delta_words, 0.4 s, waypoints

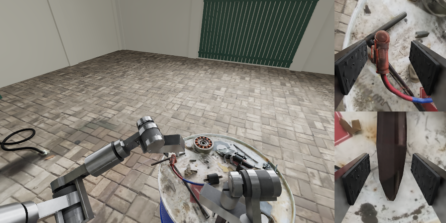R 204 667 278, 13 98 17, 81 -1 -58, 48. L 26 603 530, 31 88 36, 95 -26 -17, 47. Base. Camera 688, 0 55 83, 100 0 0

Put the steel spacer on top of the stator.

R left 2 up 21 away 2 tipaway 0 close 14 L right 0 close 1 B500500500
